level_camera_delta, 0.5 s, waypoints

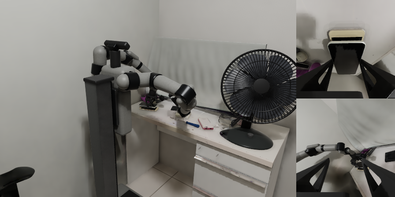R 181 496 1462, -29 -33 90, 54 72 43, 89. L 13 674 1700, -21 98 7, -35 -1 -94, 72. Camera 715, 0 34 94, 100 0 0

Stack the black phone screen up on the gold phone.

R500500500499500499501 L506518496499500499490
